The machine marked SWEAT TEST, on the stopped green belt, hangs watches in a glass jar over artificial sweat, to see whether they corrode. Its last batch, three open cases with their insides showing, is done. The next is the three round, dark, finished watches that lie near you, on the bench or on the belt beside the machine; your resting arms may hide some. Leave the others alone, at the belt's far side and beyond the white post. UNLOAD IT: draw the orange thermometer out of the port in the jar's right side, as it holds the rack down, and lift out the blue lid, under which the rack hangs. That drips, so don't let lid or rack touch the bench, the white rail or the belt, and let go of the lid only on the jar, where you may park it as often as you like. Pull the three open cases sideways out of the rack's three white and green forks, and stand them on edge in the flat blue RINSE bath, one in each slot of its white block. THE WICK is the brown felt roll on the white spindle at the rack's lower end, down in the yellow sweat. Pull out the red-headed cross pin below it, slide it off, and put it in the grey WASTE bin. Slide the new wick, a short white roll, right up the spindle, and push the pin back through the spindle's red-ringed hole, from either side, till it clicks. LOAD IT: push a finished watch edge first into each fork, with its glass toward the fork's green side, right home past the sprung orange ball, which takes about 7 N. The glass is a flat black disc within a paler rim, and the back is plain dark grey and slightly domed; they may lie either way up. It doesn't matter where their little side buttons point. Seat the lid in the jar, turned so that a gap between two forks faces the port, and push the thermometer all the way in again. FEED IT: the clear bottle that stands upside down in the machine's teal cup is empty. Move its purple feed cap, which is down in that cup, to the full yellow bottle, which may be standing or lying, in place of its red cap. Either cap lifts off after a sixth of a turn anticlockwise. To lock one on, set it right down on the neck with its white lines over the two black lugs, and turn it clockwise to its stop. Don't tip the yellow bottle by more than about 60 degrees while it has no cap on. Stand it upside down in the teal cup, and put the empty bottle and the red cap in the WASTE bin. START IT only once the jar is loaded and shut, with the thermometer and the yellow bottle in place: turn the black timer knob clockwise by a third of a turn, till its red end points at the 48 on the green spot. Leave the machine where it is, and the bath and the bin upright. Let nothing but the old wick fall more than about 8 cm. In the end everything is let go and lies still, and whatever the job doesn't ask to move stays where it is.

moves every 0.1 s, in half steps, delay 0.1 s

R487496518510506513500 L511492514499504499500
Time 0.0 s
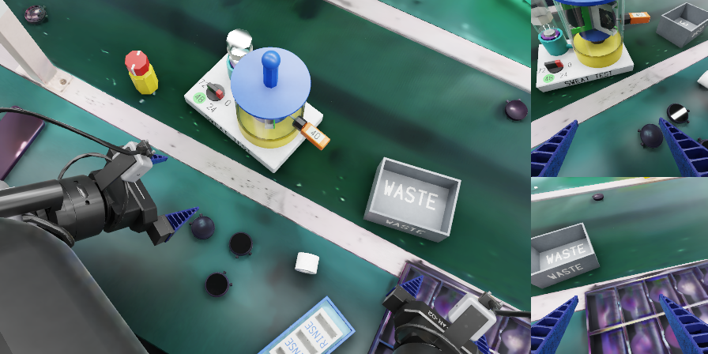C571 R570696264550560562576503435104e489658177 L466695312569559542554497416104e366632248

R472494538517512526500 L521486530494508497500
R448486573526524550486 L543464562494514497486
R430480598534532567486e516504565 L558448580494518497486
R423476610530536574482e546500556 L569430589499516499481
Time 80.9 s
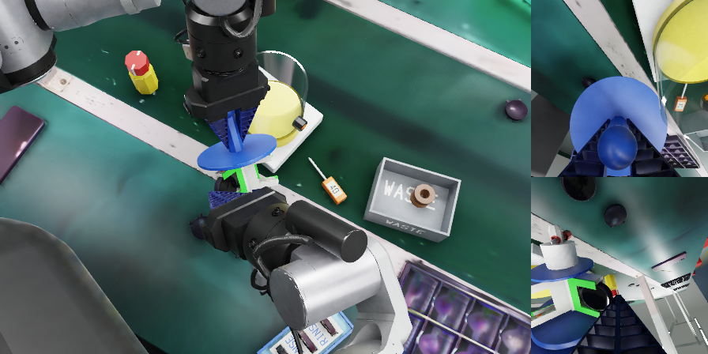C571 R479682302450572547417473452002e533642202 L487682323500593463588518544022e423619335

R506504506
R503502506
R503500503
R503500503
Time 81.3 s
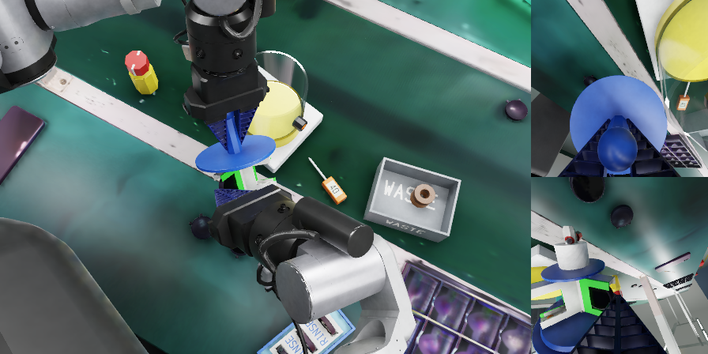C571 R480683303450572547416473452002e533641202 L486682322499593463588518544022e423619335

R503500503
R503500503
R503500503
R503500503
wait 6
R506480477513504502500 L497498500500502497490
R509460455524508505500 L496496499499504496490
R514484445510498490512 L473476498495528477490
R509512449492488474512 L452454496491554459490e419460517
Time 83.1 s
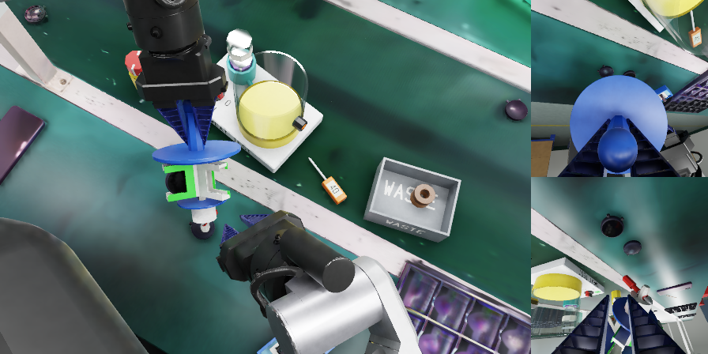C571 R488687291466584541416492446028e537638198 L473669318514586451598480493022e402611336

R506552486474478467520 L442432489501558438490
R503556489472476468514 L444432491504554435490e413450473
R503556494472478471517 L448434492507546441490e421452470
R503556497474480473511 L451440492508542445490
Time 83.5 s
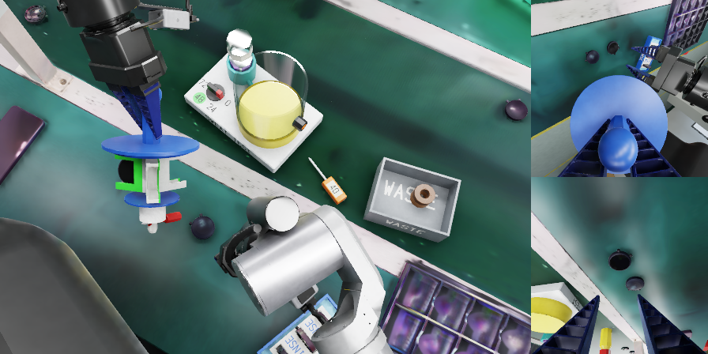C571 R490698288483596520424500434052e535635213 L461655315529576441566440455022e385604332

R501540499482486481510 L466456494506528461490
R499526499487492490505 L480472497505514476490
R499512496493496496500 L493488501503506489490e486490491
R494504494 L500496503e494486500
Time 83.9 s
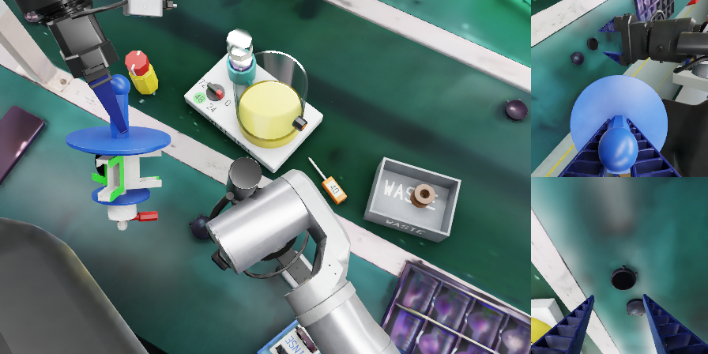C571 R491705289493599508430501428063e530633223 L454647313536569437540428443022e376602327

R494502494 L501502504
R496502496 L501502504
R496500496 L501500504
R496500496 L501500504
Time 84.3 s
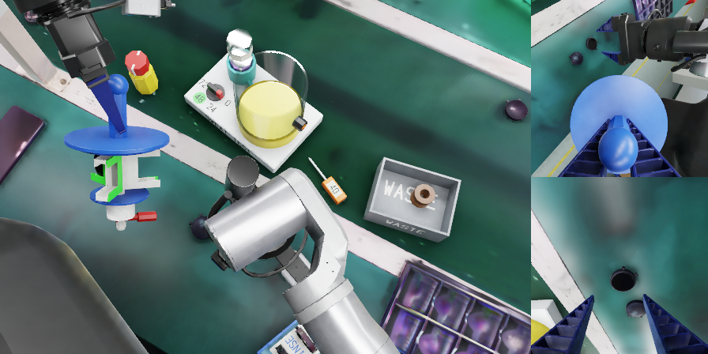C571 R491705289494600507430501428063e530633224 L454646313536569437540428443022e376601327

R494500497 L501500504
hold
hold
hold
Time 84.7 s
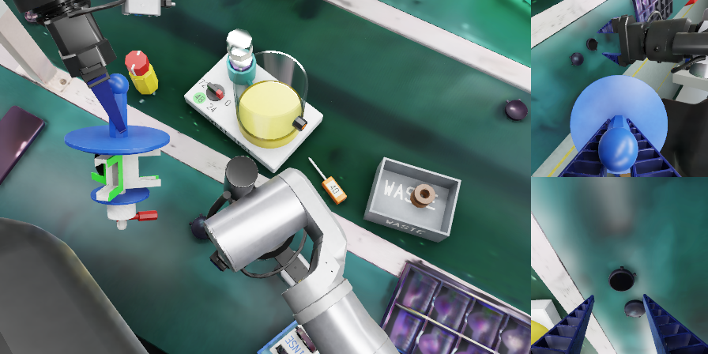C571 R490705289493600507431500428063e530633224 L454646313536569438540428443022e376601327

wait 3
R499518499500500500496
R494536497
R496546499500500500493
R497546500500500500495
R501534501
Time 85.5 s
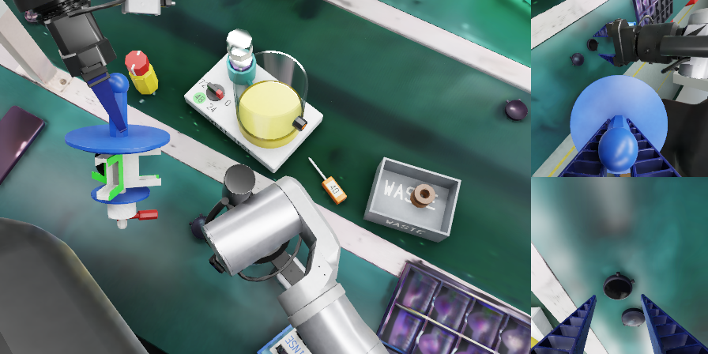C571 R489712288493599507431500428057e528635223 L454646314536570438540428443022e376601327

R501522501
R503510503499500499477
R501504501499500499477e503492506
R503500503501500499487
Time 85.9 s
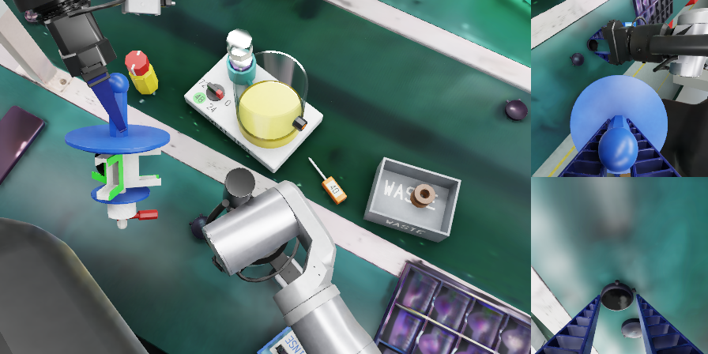C571 R488716288493600506431500428044e526636223 L454646314536570438540428443022e376601327

R506500503501500499492
R506500500500500500492
R504500501500500500492
hold
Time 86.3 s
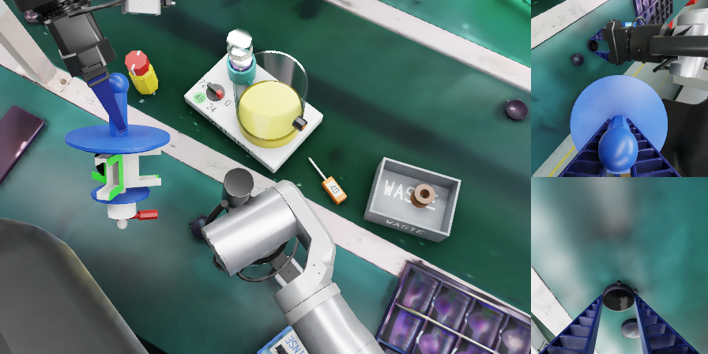C571 R488716288493600506431500427041e527635224 L454646314536570438540428443022e376601327

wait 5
R497462500501500501490
R497426500501502504490
R480400505507504524490
R467394504509508544490
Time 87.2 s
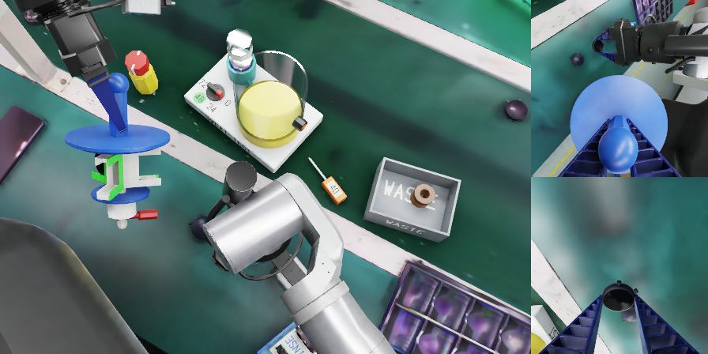C571 R488706288488599507430497429041e530634223 L454646314536570438540428443022e376601327

R465394504509512555490
R459394504509512558490
R458396502506512558490
R455398502505510559490
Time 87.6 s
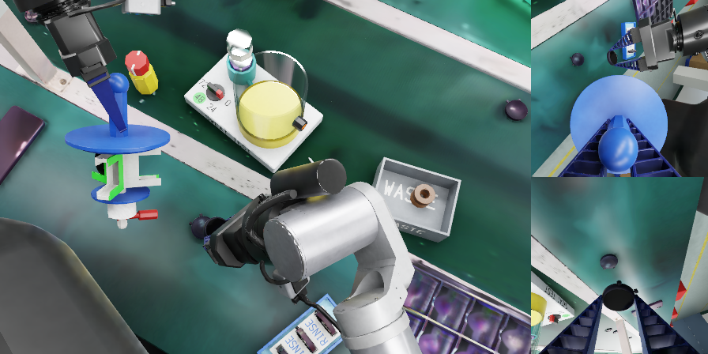C571 R479684288452587514431473433041e536634214 L454646314536570438540428443022e376601327

R453400501502510559490e479534473
R455404499500510558490e472538477
R449400496499506559490
R451402498498506561490
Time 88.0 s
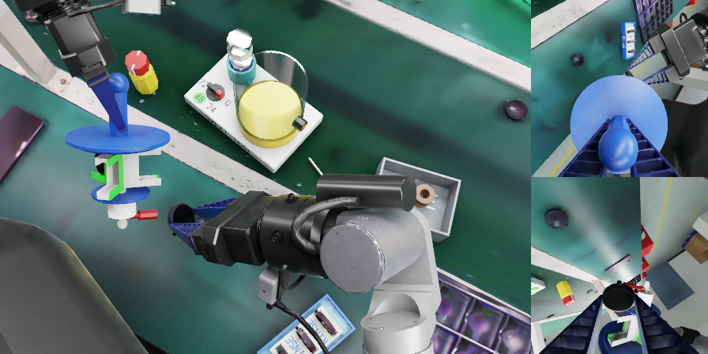C571 R469663288421559519445446437041e532640209 L454646314536570438540428443022e376601327

R446404496496504559490
R445406495496502559490
R443408496495500558490
R445416498495500555490
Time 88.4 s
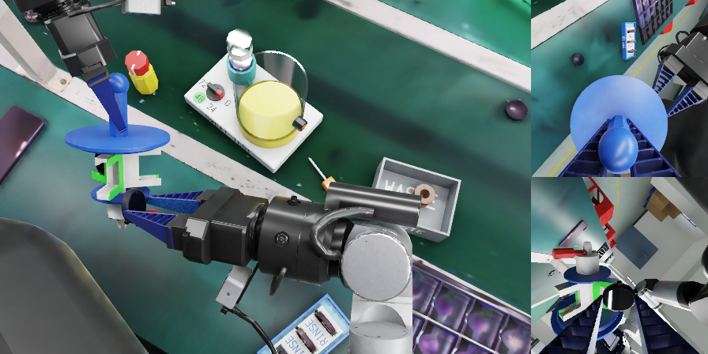C571 R458643287404521519472426439041e525646207 L454646314536570438540428443022e376601327

R460460508497500534490e477512502
R476504518498500513490e501496510
R490518513
R494506503
